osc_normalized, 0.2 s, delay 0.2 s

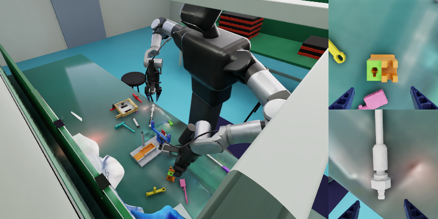R 184 -316 61, 14 19 -97, 83 -56 1, 53. L 362 252 93, 23 -28 -93, -76 -65 0, 68. Camera 644 618 871, -39 -65 -65, -86 51 0

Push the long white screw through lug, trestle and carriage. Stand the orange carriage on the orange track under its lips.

[0.000, 0.000, 0.000, 0.000, 0.000, 0.000, -0.01, 0.001, 0.001, -0.010, 0.004, -0.018, -0.013, -0.31]
